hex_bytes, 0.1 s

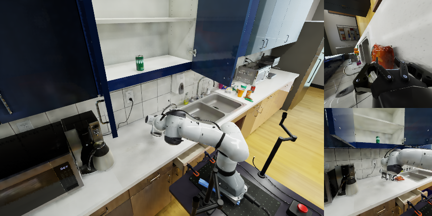R 135 943 1216, 79 50 37, -46 87 -21, 63. Camera 994, 0 52 86, 100 0 0

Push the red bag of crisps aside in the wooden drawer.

8017CD8188177F9804470
